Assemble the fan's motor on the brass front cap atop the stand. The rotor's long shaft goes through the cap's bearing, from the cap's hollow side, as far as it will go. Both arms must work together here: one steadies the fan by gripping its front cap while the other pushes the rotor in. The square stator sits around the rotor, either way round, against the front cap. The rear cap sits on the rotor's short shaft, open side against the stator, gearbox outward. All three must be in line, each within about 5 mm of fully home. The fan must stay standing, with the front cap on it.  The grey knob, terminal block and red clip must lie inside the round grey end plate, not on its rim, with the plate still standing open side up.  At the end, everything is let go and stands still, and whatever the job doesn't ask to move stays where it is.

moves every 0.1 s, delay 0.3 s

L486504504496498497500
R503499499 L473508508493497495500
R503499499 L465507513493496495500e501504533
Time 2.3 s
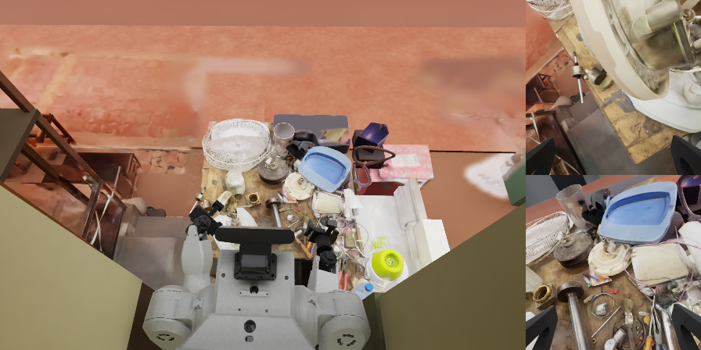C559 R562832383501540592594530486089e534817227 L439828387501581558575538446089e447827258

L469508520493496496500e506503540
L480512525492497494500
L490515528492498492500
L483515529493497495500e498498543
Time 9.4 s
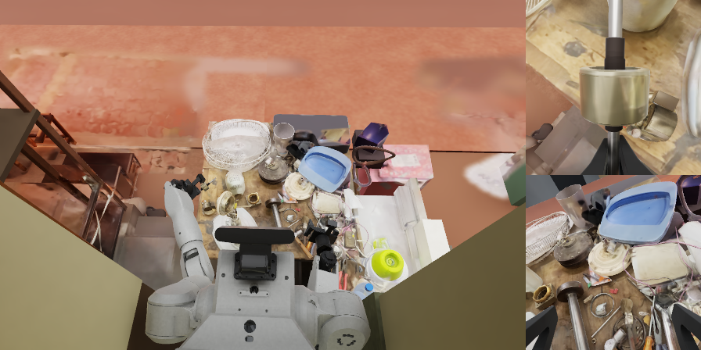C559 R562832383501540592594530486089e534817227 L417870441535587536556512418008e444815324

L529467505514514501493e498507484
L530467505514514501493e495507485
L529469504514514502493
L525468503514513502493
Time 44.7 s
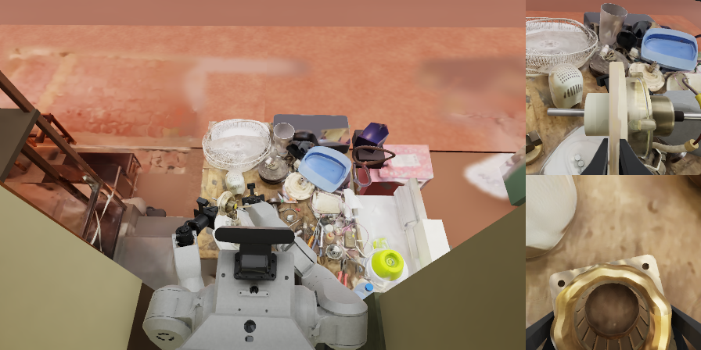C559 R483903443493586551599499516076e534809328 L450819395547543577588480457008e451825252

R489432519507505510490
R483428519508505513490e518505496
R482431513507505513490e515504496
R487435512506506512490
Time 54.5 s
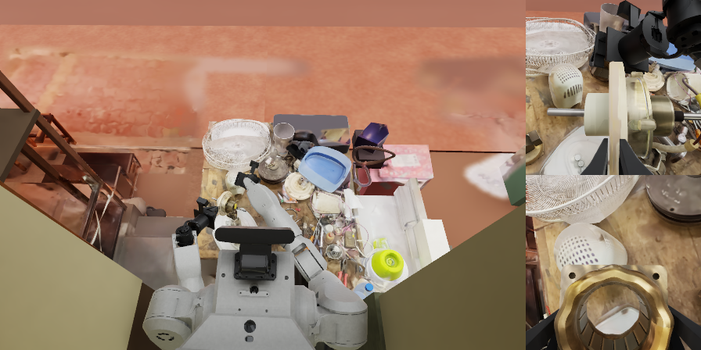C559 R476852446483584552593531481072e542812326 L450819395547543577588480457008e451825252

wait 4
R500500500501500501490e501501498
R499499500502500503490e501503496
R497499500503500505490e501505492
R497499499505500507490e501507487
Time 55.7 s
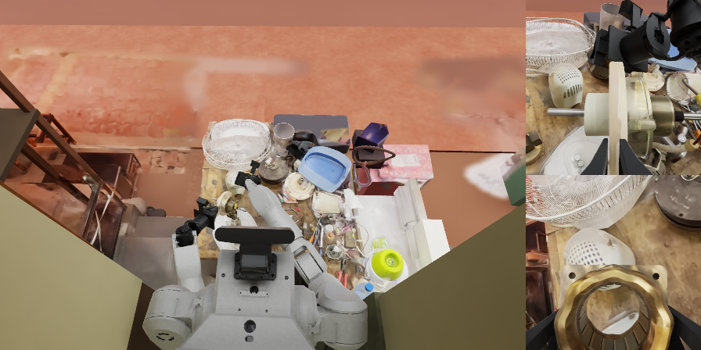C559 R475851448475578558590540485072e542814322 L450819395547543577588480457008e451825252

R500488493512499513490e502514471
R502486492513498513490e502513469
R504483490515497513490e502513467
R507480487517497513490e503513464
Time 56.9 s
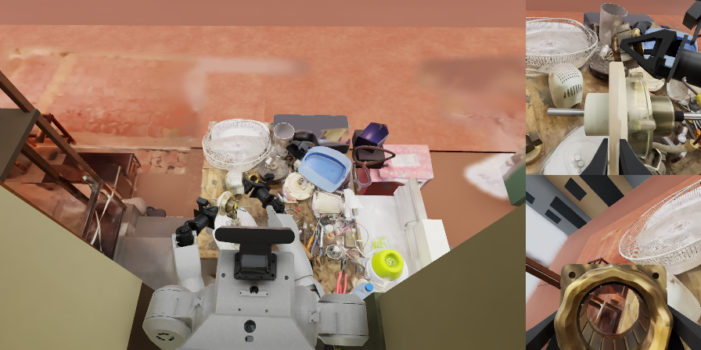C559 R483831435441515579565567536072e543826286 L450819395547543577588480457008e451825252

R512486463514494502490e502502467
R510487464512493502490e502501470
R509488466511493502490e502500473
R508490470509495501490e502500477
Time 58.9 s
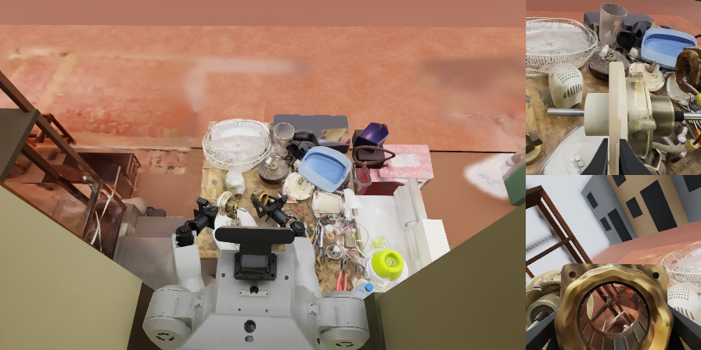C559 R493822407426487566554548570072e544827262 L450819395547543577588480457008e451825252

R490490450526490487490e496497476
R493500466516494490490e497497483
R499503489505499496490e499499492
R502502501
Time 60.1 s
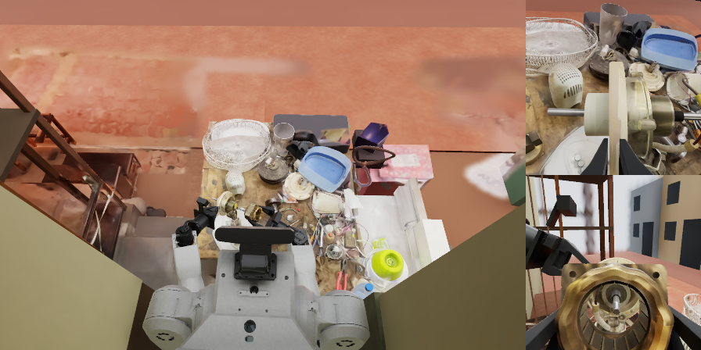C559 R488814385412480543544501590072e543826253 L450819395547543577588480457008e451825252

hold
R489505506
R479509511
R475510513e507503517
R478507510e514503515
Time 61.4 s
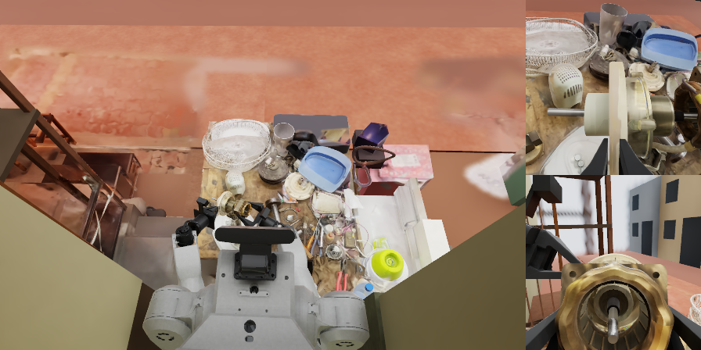C559 R475819392412480543544502590072e547827263 L450819395547543577588480457008e451825252

R495501502e511501506
hold
R502502500
R503502501
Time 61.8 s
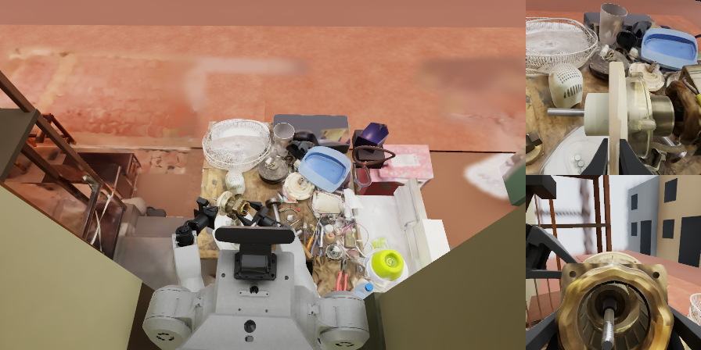C559 R472819393412480544544502590072e548827264 L450819395547543577588480457008e451825252

R502501501
hold
hold
hold
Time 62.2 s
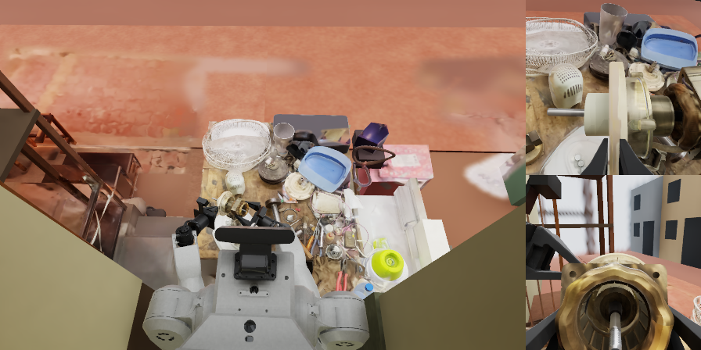C559 R473819393412480543544501590072e549827265 L450819395547543577588480457008e451825252

hold
R499502501
R498504502
R496504503
R494502503
R493501503e505500506
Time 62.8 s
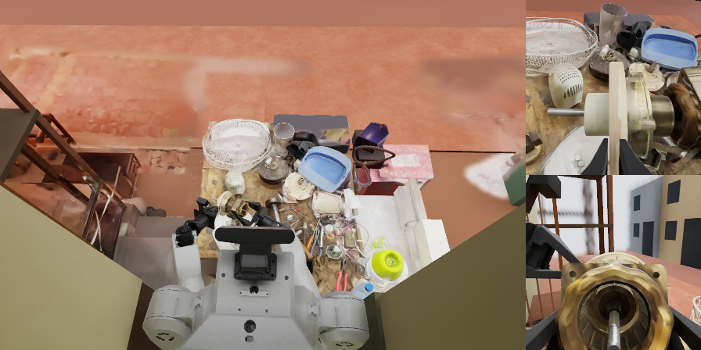C559 R473820394412480543544501590072e549827265 L450819395547543577588480457008e451825252

R494503503e506500506
R495506502
R496505502
R494505503
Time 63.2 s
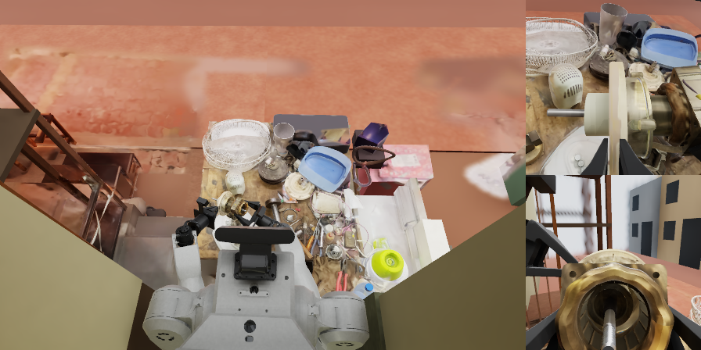C559 R470821395412480544544501590072e550828267 L450819395547543577588480457008e451825252

R492505503
R492505504
R494505504e504500505
R494506503501501502490e503500506
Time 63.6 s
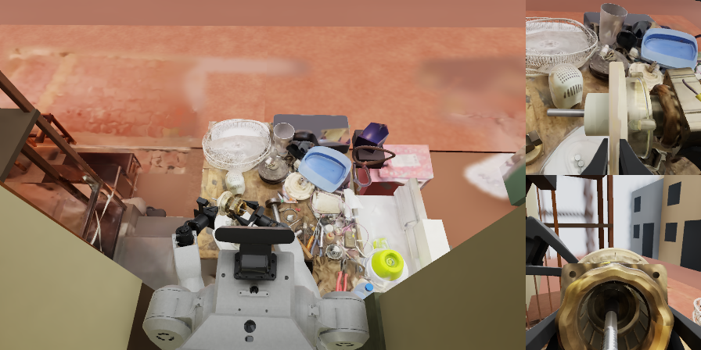C559 R469822396412479543544500590072e550828269 L450819395547543577588480457008e451825252

R495505504502501505490
R495505503502500506490
R492505503502500505490
R491505503502500505490
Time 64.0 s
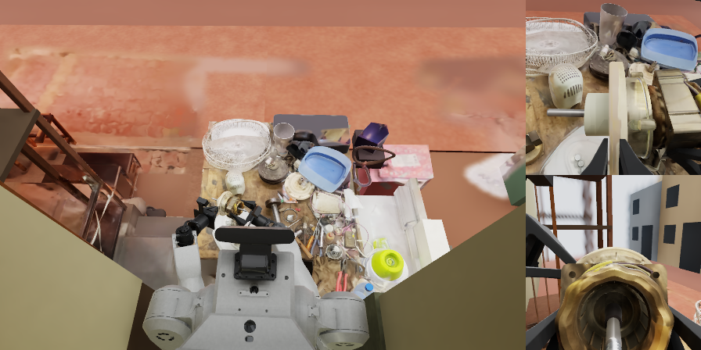C559 R467823397413475543544500590072e550828271 L450819395547543577588480457008e451825252

R492505503501500505490e499500510
R492505503e503500510
R494505505
R495505503
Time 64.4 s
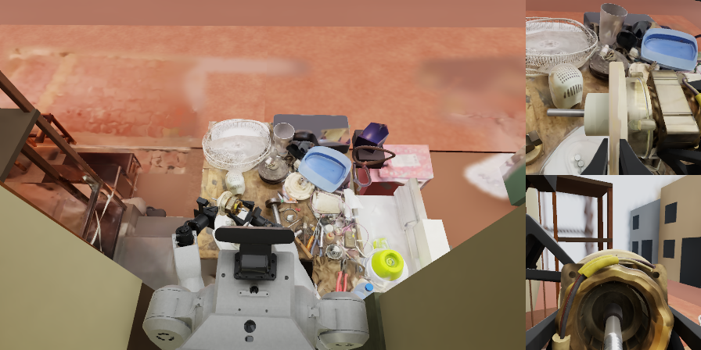C559 R465823398416466542545500589072e547827273 L450819395547543577588480457008e451825252

R496505502
R500500500500500500490
hold
hold
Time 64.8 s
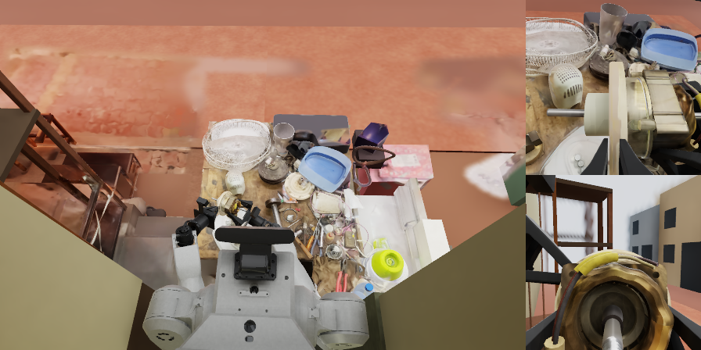C559 R463823398416465541544499590072e548827275 L450819395547543577588480457008e451825252

R498501499
R498501500500500500519 L500500500500500500537
R499501500500500500519 L500500500500500500537
R499501500500500500518 L498500502500500500530
R498509499498499498500 L497498503501499501510
R499511498498499498500 L498498503
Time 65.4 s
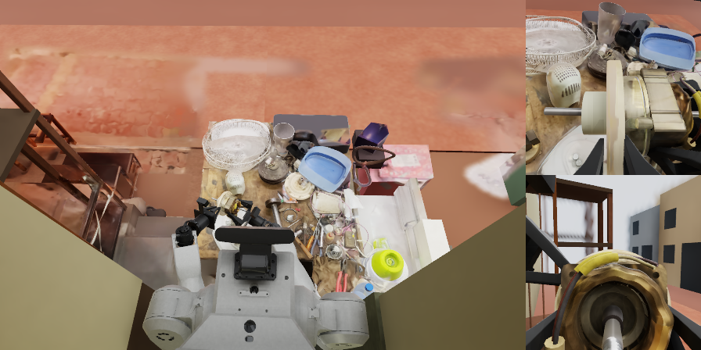C559 R464821399417462541545499589086e548827276 L451820394549544575587478456035e451825252

R499508498 L499498502
R500506498 L499498501
R500504499
R500503499
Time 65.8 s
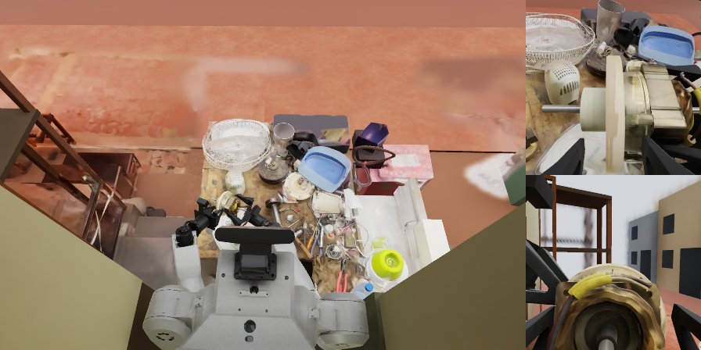C559 R464820399417462541545498589089e548827276 L451821394548544576587478457044e450825252

hold
R499502499
hold
R502501499e500500499
R508502497499497502500e499500497
R517501493499495505500e498500495
R528501491498494508500e497500492
R535501486499492509500e496500489
R540501481500490511500e495500488
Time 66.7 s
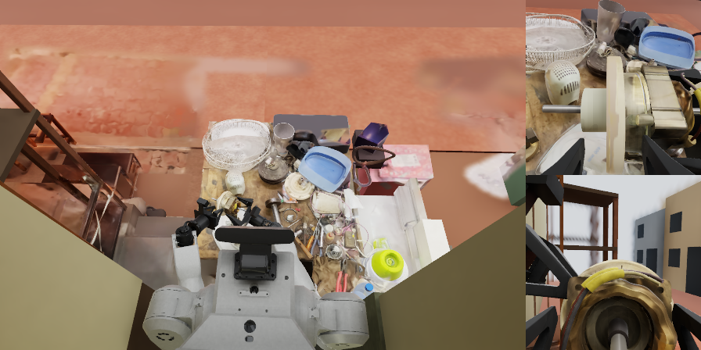C559 R465821397415461536539499592089e547827275 L451820394548544576587478457044e450825252

R544500477501491512500e494500488
R547500475503492513500e494500487
R547501472504493513500e495499487
R544502473505494512500e495499488
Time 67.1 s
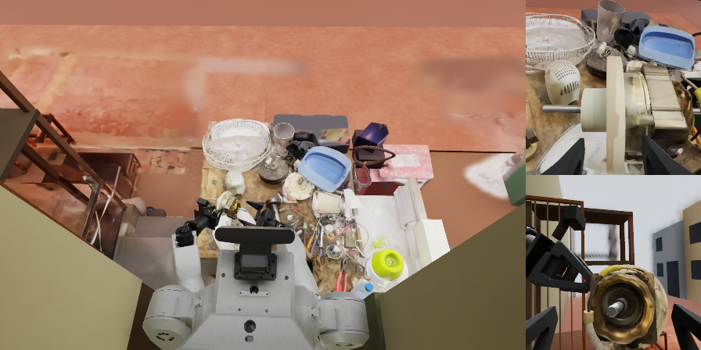C559 R482821389417450523525502597089e546827272 L451820394548544576587478457044e450825252

R539501474505496510500e496499489
R530501480504498507500e496499491
R518500487503499505500e497500494
R507499496501500503500e498500498
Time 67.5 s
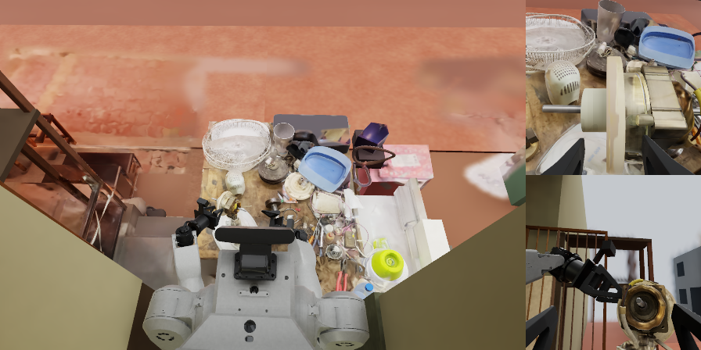C559 R500821377423436510515498599089e545827268 L451820394548544576587478457044e450825252

R502499500
R500498501
hold
hold
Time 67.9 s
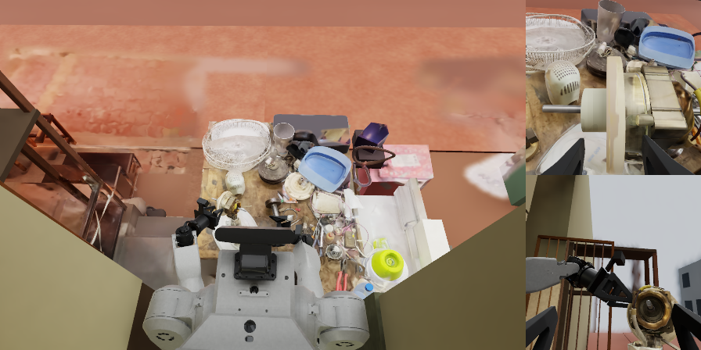C559 R505822374426434508514496599089e544827266 L451820394548544576587478457044e450825252

hold
R499499500e499500500
R496502499501500498500e500500500
R491505498501498495500e500500502
R486508497502497493500e500500503
R481510496502496491500e500500504
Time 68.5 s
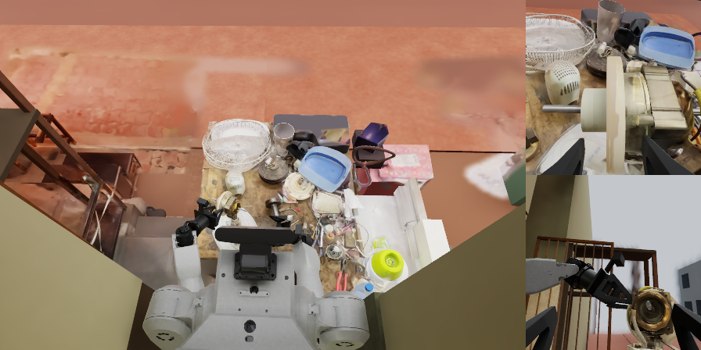C559 R504822374426433508514497599089e544827266 L451820394548544576587478457044e450825252

R478513496502495489500e500500505
R476516495503495487500e500500505
R475519493504494485500e501500506
R474523492504493483500e501500506
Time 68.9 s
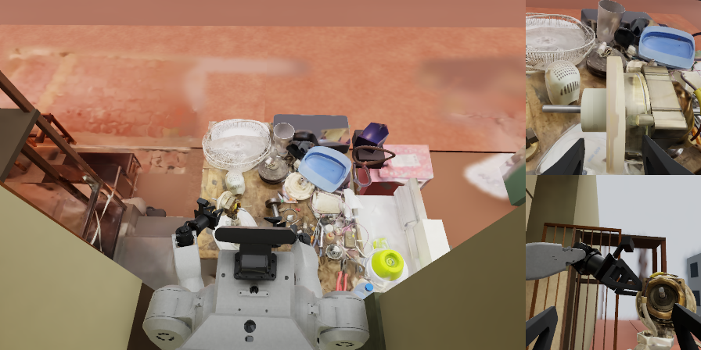C559 R496827372418443502507494600089e544827267 L451820394548544576587478457044e450825252

R474526491504492482500e500500507
R476529490505492481500e501500507
R478532489506492479500e501500508
R480535489507491478500e501500508
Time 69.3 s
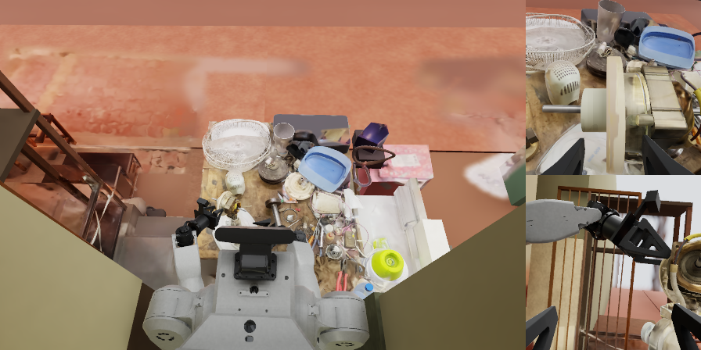C559 R485836369407464492495489599089e543827269 L451820394548544576587478457044e450825252

R484538490508491477500e502500509
R488539491509491477500e502500510
R493540492509490476500e502500509
R498542493510490475500e502500509
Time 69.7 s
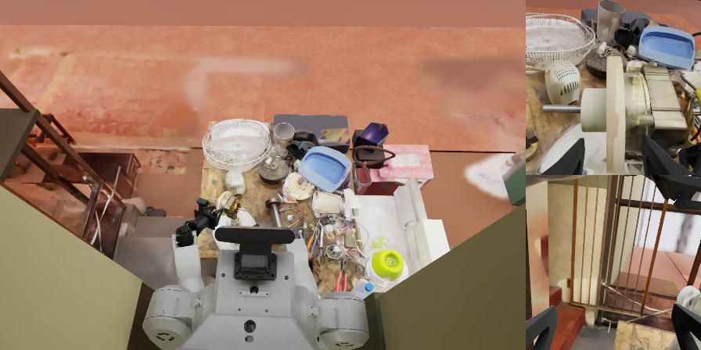C559 R475851364403496478478486597089e543827271 L451820394548544576587478457044e450825252

R502542495511490475500e502500509
R507540498511490476500e502500509
R512539501511490475500e502500509
R517537504512490475500e502500509
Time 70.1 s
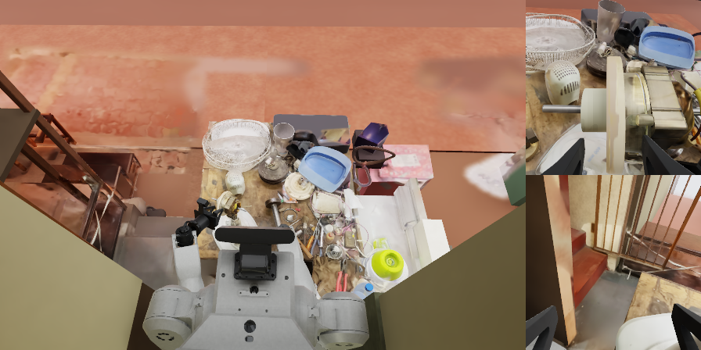C559 R473868360412534466460485590089e543827275 L451820394548544576587478457044e450825252

R520533508513490475500e502500509
R523530511513490476500e502500508
R526526514514490477500e502500508
R528522517514491477500e502500508
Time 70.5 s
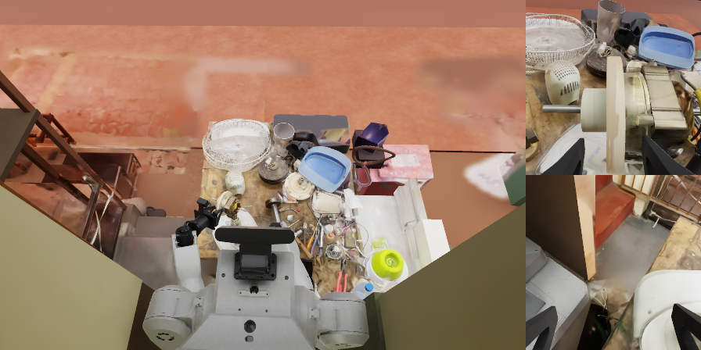C559 R478884360436568463442490581089e543827278 L451820394548544576587478457044e450825252

R529518518514491477500e503500508
R528512521513491479500e502499508
R528508523513491480500e502499509
R527504524513492480500e502499508
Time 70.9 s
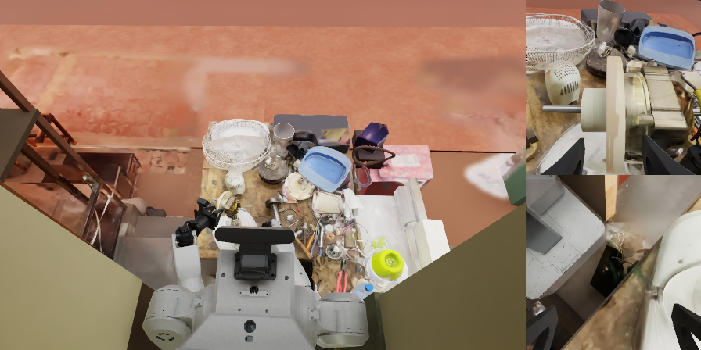C559 R488893365468591472430497571089e543827281 L451820394548544576587478457044e450825252

R526501524512492481500e502499507
R524499523512493483500e502499507
R522496523511493485500e502499506
R520494521510494486500e502499506
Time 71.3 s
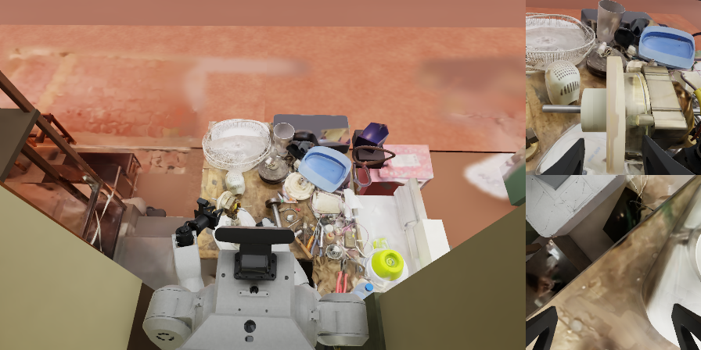C559 R498896374498599487423507563089e544827283 L451820394548544576587478457044e450825252

R517492520509495487500e502499506
R515492518508495489500e502499505
R513493515506496491500e502500504
R511494512505497493500e502500503
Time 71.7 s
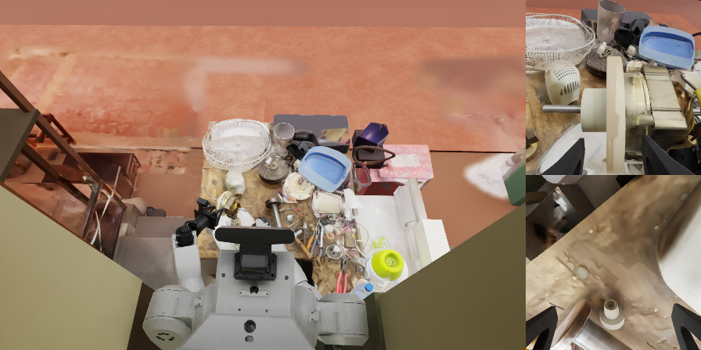C559 R506893382519598502420515558089e544826285 L451820394548544576587478457044e450825252

R508496509504497494500e502500503
R506498506502498496500e502500502
R504499503e501500501
R504500502
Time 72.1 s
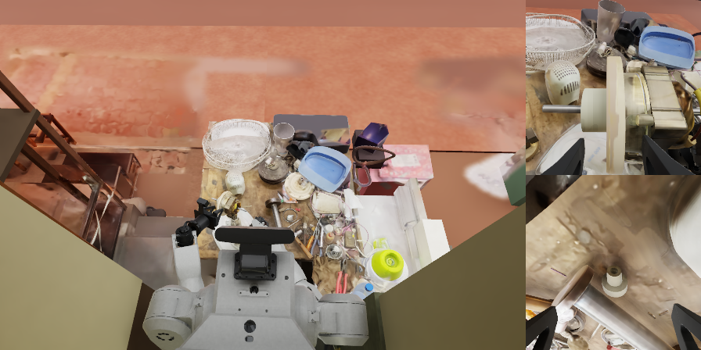C559 R509891387529595510419519556089e544826286 L451820394548544576587478457044e450825252

R503500501
R503500501
R503500501
R502500501
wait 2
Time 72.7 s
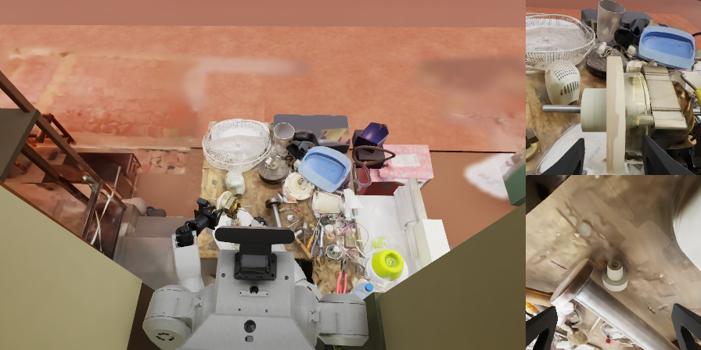C559 R509891387530595511419520555089e544826287 L451820394548544576587478457044e450825252

R501500500500500500460
R501500500500500500460
R500500500500500500460
R500500500500500500470
R500500500500500500486
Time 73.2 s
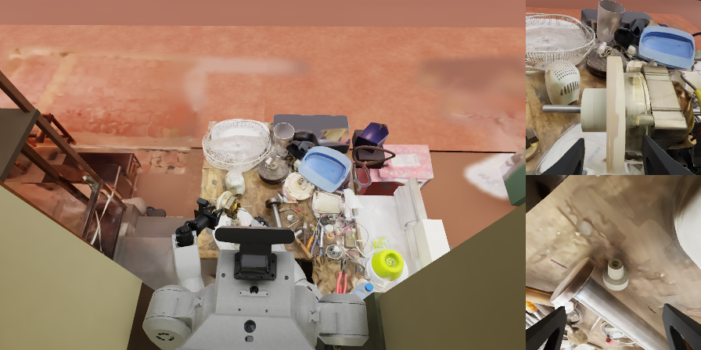C559 R510891387531595511419520555054e544826287 L451820394548544576587478457044e450825252

hold
hold
hold
hold
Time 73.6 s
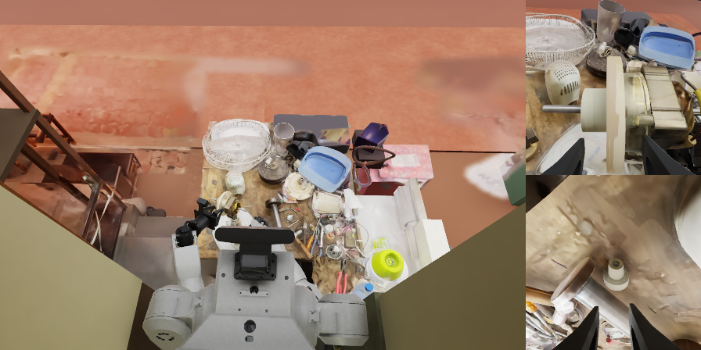C559 R510891387531595511419520555023e544826287 L451820394548544576587478457044e450825252

R503514499
R506529498
R508527497
R508521498
R504519500
R502515502
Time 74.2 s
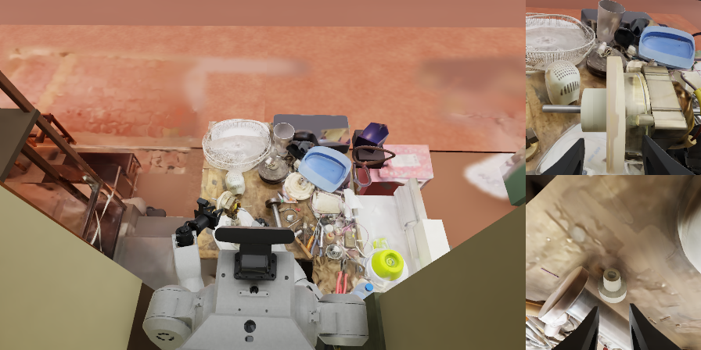C559 R512899387530595510419520554023e545826287 L451820394548544576587478457044e450825252

R502512501
R502508500e506500505
R501508499e507500504
R503507500500500501475
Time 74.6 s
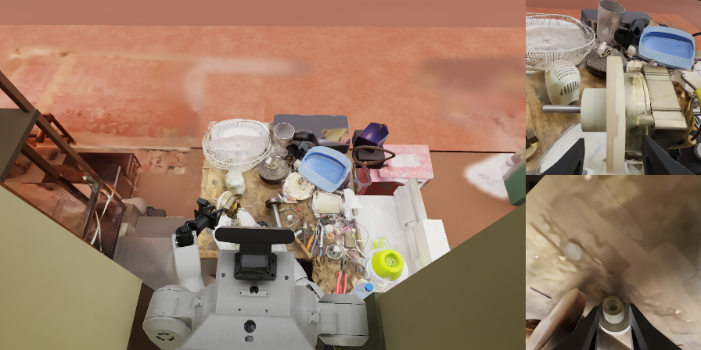C559 R512904387531595511419520554024e546826289 L451820394548544576587478457044e450825252

R501506499500500501475
R501506497500500501477
R501505497500500501477
R502505497500500501477
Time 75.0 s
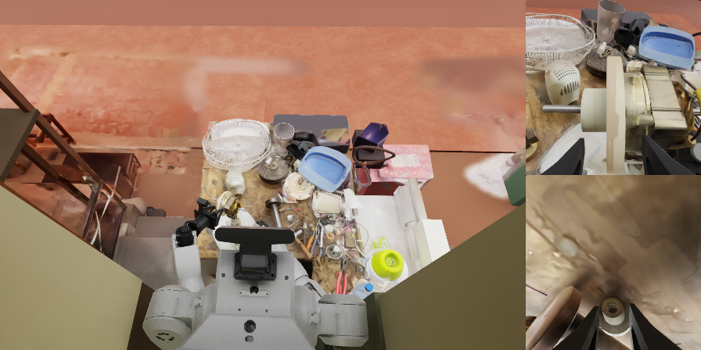C559 R512904388532594512418521554023e547826290 L451820394548544576587478457044e450825252

R498494496
R494482495
R489472491501508502490
R485465493504515503490
R488463491506519504490
R487463488506519505490
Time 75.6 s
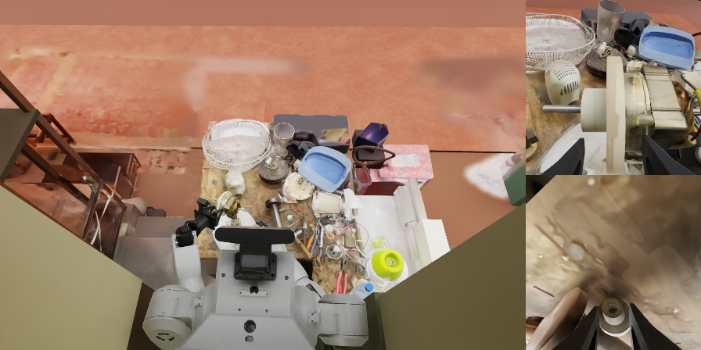C559 R512900385532594510420521556023e546826288 L451820394548544576587478457044e450825252

R500466485505519504490
R510470484505519504490
R521474486506519504490
R527477487506519503490
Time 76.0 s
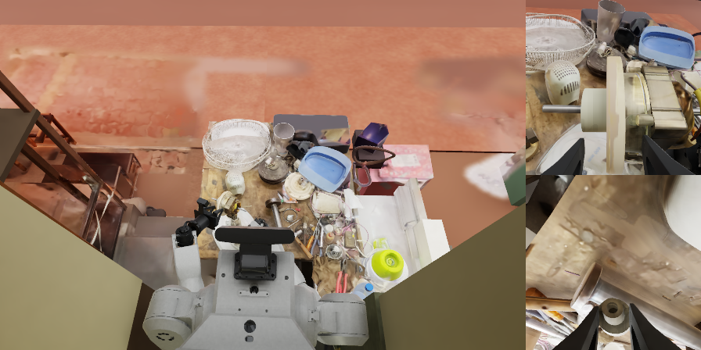C559 R509885383530595510437512577023e543827281 L451820394548544576587478457044e450825252

R523486489504515502490
R515493492502509502490
R509495495501506501490
R507496496501505501490
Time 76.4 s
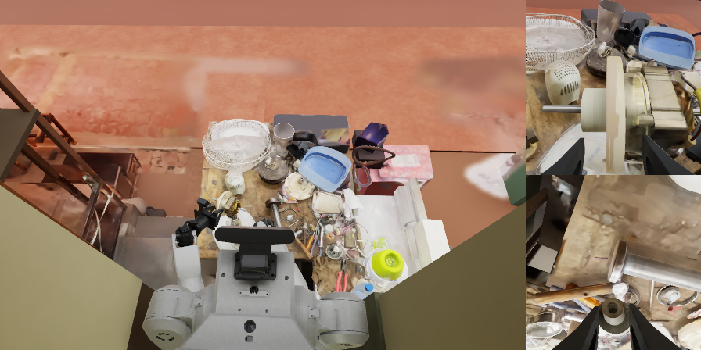C559 R518875378529595510459503591023e542827273 L451820394548544576587478457044e450825252

R506496497502505501490
R506496497502505501490
R506497496501504501490
R506497497501504501490
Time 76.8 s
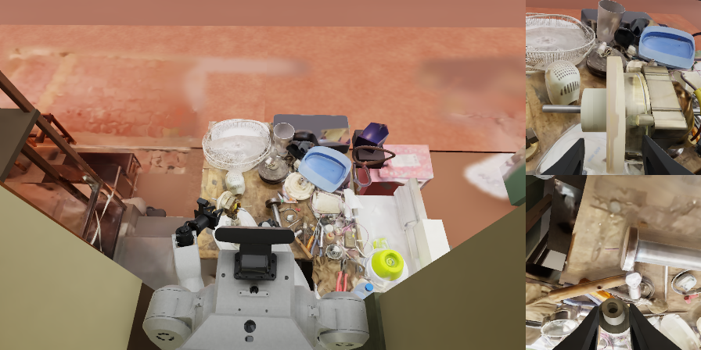C559 R522874377529595509465501594023e543827271 L451820394548544576587478457044e450825252

R505497498501503501490
R502499498
hold
hold
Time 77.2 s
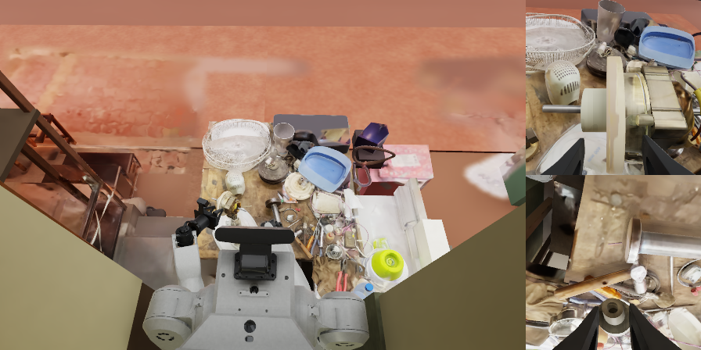C559 R524873376528595510469500595023e543827269 L451820394548544576587478457044e450825252

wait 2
R505500500500502500490e500500500
R518503504500505499490e500500501
R537506508500510499490e499500502
R553510510501515498490e499500503
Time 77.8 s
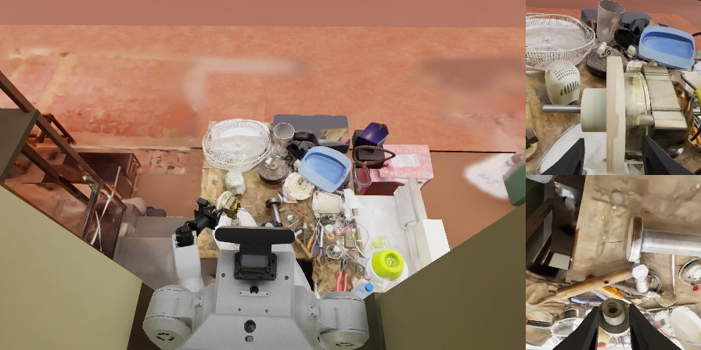C559 R524873376528596509470499595023e544827269 L451820394548544576587478457044e450825252

R564512507501518498490e499500503
R569516500500519498490e498500502
R573517494499519498490e498500502
R572518488499519497490e498500502
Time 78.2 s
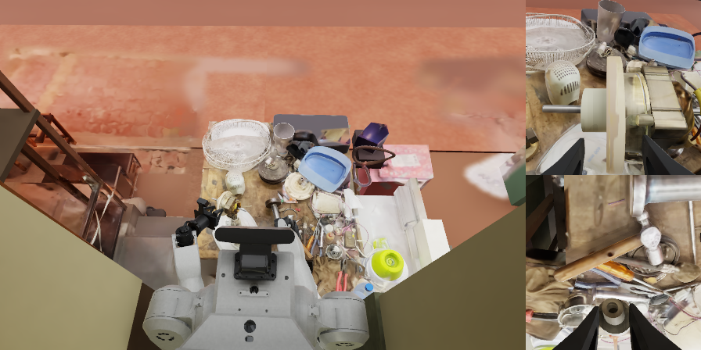C559 R546875380532595506489498599023e544827270 L451820394548544576587478457044e450825252

R564517484499518497490e498500501
R552515482499515498490e498500500
R539512483499511499490e498500500
R521508489499507500490e498500500
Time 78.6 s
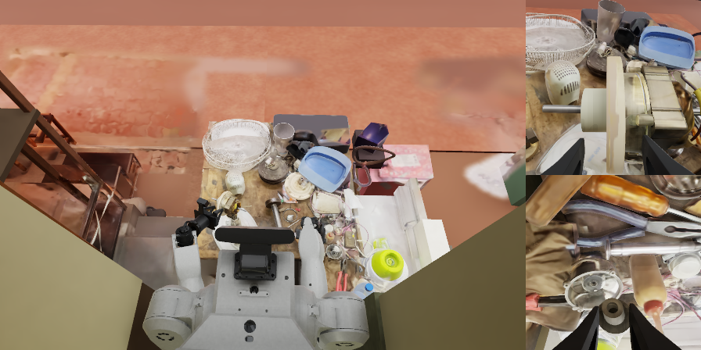C559 R578881376536593496517498598023e545827270 L451820394548544576587478457044e450825252

R504504496e498500501
R496502500
R496502500
R497502500
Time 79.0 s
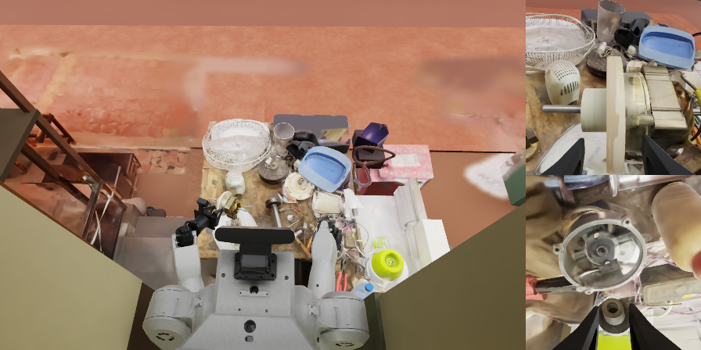C559 R590884370537592491528498596023e545827270 L451820394548544576587478457044e450825252

R497501500
R497501500
hold
hold
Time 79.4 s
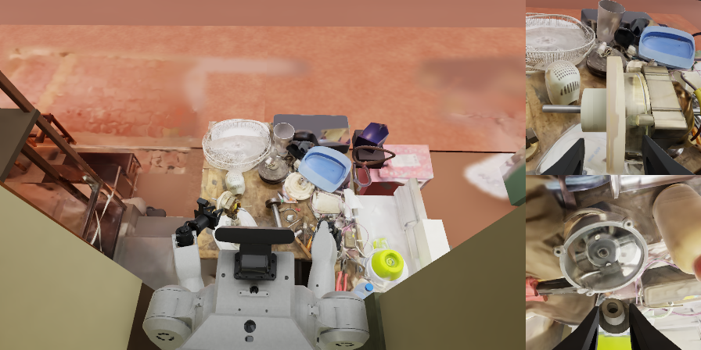C559 R589884370537593491528499596023e545827270 L451820394548544576587478457044e450825252

hold
hold
R498512500e499500501
R492536499e495500502
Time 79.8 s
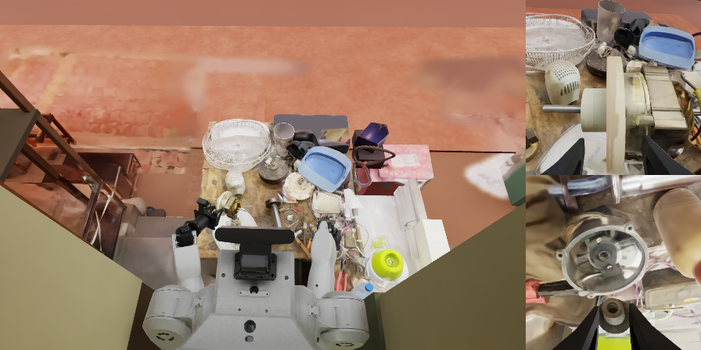C559 R589884370536593491528499596023e544827271 L451820394548544576587478457044e450825252

R489543497e494499503
R491526496e495500502
R497506499
hold
R502499501
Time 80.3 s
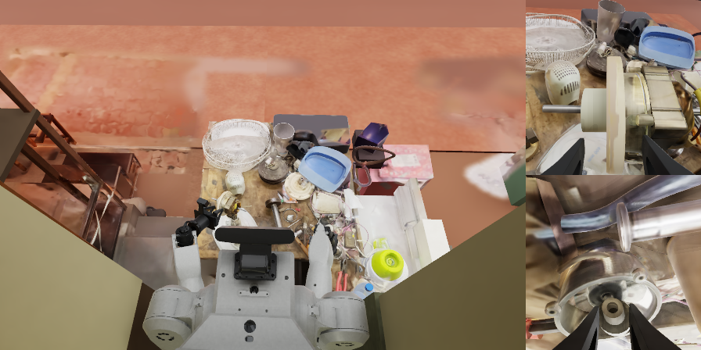C559 R585897369537592489528500596023e543827271 L451820394548544576587478457044e450825252

R502499501
R502499501
hold
hold
hold
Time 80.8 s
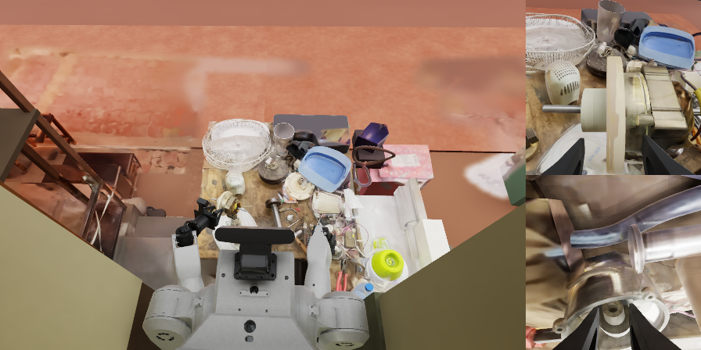C559 R585897369536593489528500596023e542827271 L451820394548544576587478457044e450825252

R500500500500500500514
R500500500500500500509
R500500500500500500507
hold
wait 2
